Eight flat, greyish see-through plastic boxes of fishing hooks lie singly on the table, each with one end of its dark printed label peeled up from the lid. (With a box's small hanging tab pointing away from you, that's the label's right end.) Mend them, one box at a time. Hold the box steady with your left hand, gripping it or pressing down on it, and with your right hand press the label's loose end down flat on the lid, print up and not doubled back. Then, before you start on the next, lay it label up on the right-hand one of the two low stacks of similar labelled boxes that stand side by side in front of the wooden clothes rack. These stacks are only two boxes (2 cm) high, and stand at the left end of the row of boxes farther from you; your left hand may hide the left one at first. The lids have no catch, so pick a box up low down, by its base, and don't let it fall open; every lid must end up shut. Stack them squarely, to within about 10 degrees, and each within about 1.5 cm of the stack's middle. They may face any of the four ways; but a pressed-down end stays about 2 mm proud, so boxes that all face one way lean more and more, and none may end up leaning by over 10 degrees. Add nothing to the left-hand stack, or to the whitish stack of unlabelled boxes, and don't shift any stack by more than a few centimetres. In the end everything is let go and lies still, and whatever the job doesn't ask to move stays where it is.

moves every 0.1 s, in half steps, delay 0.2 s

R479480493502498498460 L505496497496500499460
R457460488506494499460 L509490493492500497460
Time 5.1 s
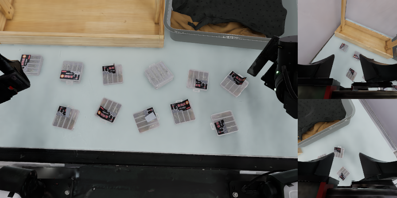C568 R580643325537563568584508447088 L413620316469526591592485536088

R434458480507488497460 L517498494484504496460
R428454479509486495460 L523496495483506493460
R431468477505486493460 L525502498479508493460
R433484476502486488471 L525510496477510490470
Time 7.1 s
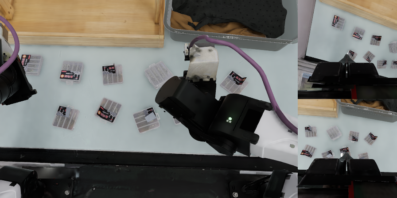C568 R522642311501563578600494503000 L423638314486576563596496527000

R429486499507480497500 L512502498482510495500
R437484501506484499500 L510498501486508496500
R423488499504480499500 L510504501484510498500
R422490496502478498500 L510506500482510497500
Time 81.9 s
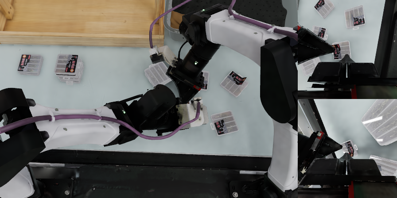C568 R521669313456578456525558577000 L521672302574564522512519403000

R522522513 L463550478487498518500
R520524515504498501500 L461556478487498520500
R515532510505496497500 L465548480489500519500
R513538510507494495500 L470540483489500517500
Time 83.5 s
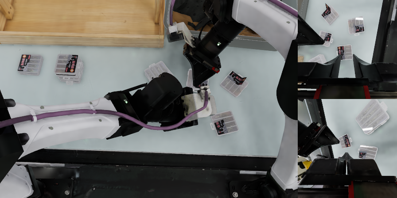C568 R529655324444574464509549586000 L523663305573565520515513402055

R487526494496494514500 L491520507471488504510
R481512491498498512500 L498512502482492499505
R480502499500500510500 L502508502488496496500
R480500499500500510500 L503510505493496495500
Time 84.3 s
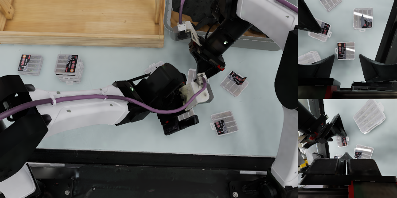C568 R531660326441571461503551586000 L521671307568572515521500402087

R486500496498500502500 L501512506495498495500
R492502497 L501508506497496495500
R494502497 L499508506
R492502497 L499506506500498498500
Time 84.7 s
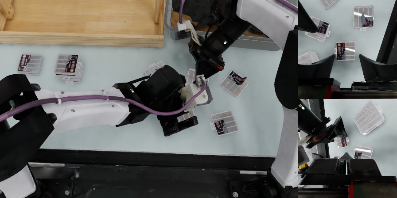C568 R530660326440570461503551586000 L521673307568572515521500402087

R492502497 L499504506
R492502497 L499504506
R494502497 L497502506
R494500497 L497500508
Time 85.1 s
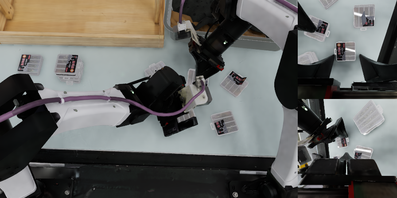C568 R530660326440570461503551586000 L521674307568572515521500402087

R496500499 L497500508
L497500508
L497500504
L497502504
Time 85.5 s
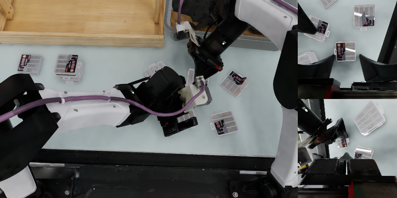C568 R529660326440570460503551586000 L521674307568572515521500402087

L497502504
L497500504
hold
hold
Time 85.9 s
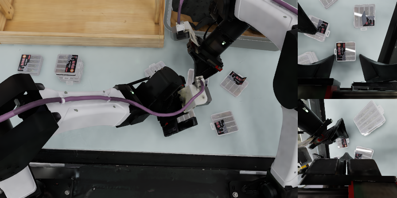C568 R529660326440570460503552586000 L521674307568571515522500402087

hold
hold
L500496500498500498466
L502492500500500498466
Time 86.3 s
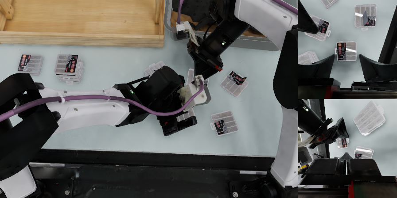C568 R529660326440570460503552586000 L521674307568571516522500402087

L502486500500500498475
L504482499500500498488
L508452501503500496488
L512422504503500492488
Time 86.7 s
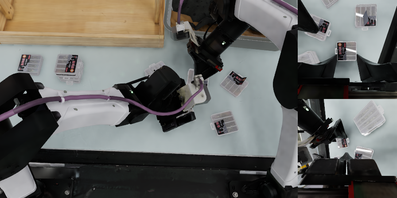C568 R529660326440570460503552586000 L521674308568571516523500403066

L513400506505500493490
R477478505 L504376517505492491490
R454458511498502502500 L494360527508484489490
R431454518 L460382524505474495490
R419458514493504503500 L432410520500466500490
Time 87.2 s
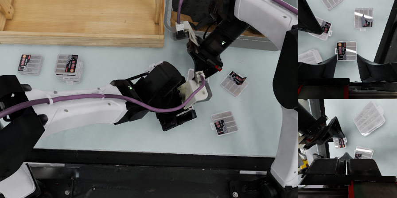C568 R528659326440570461503551586000 L520668307568572516524499403066

R447476502490504500500 L442442511500472502490
R449486502488506498500 L435456513497472504490
R448488506490506497500 L429462514497470504490
R435492516494504499500 L416458522497464504490
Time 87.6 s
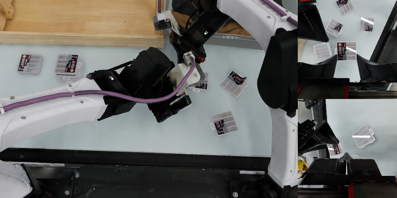C568 R516655330439569461501550587000 L514656311567570525536499407066

R425496515494502499500 L411448529500460500490
R446516506494502499500 L410446531502460498490
R474532500494504497500 L411456529502460500490
R498528498494506497500 L407466526500460502490
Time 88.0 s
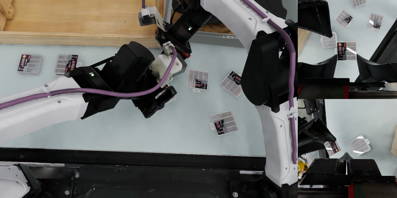C568 R506655333439569461501550586000 L502653314560572534551497414066

R503520505 L407470526500462502490
R509512509502504500500 L407472526500462502490
R512510512504502499500 L407472526502462500490
R513510508 L407474526502462500490
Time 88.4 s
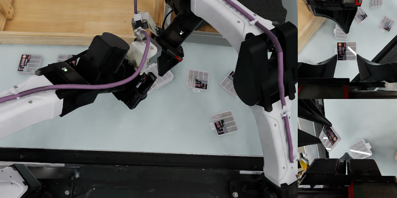C568 R503659332440569459502552585000 L487649320551573545569496427066

R513506508 L407476526502462502490
R513506508 L409476527502462502490
R513504508 L409478527502462502490
R513504508 L409482525502462502490
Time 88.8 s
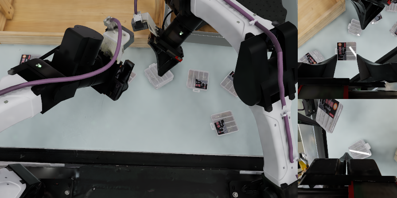C568 R503659332440569459502552585000 L476648324543574552580496440066

R513504508 L407484524502462502490
R513504508 L407484524502462502490
R513502508 L409486525502462502490
R509500505 L409492525500462502490
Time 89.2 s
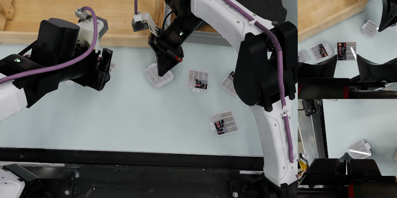C568 R504660332440569459503553585000 L460647330530575559591496459066

R504500503 L411498527500462502490
L412500533502464502490
L420502536504466503490
R500496500 L443502530504474503490
